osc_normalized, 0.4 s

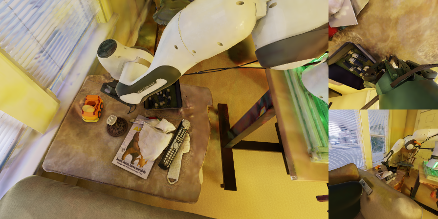R 671 -60 17, -10 -20 -97, 91 -42 0, 28. Camera 496 383 721, 4 -45 -89, -100 -9 0

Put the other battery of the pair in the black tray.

[0.000, 0.000, 0.003, 0.000, 0.000, 0.000, 0.35]
